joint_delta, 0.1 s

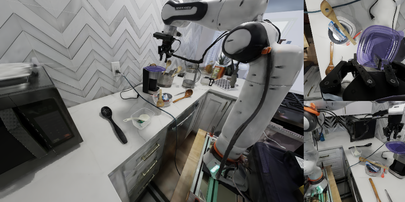R joints -18 6 -7 -78 4 93 72, 574 -237 352, 14 -2 -99, 98 -12 14, 48. Camera 160 493 480, 48 -70 -53, -80 -59 6

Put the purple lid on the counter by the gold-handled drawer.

R502493501484497511515501
